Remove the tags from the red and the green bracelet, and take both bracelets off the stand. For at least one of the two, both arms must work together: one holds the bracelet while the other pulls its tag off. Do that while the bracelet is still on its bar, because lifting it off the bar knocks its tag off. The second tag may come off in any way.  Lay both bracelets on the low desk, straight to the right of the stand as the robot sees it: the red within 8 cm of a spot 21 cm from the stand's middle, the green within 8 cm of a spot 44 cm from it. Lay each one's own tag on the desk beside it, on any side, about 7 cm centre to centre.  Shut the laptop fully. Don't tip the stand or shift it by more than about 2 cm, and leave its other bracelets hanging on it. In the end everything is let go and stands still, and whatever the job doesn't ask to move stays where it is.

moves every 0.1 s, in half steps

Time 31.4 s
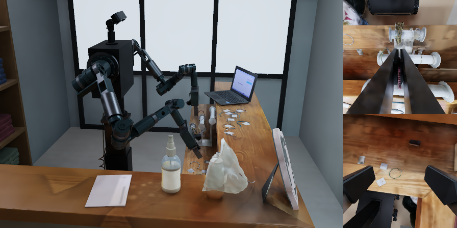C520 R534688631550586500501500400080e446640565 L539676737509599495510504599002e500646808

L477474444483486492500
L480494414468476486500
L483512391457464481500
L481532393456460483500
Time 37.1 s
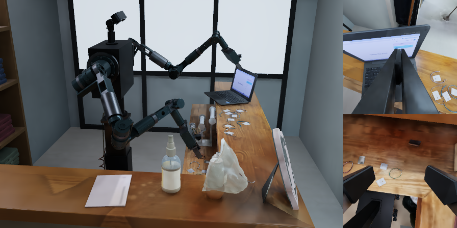C520 R534688631550586500501500400080e446640565 L619619804560579514520502402000e514620809

L577482585494482501500
L573490574496490500500
L552496550
L528496533
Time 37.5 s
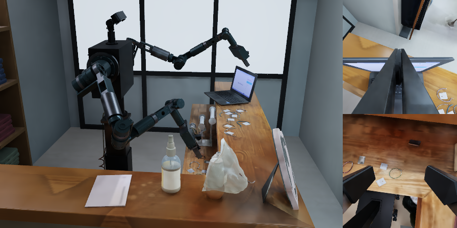C520 R534688631550586500501500400080e446640565 L632618818559579516527500404000e518607816

L514498514
L502498504
hold
hold
L508512499
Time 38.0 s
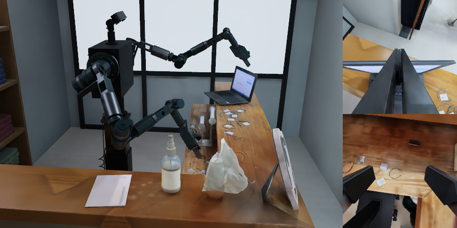C520 R534688631550586500501500400080e446640565 L634618818559579516526500404000e519605816

L518524500
L531542502500498502500
L543558505
L527548503
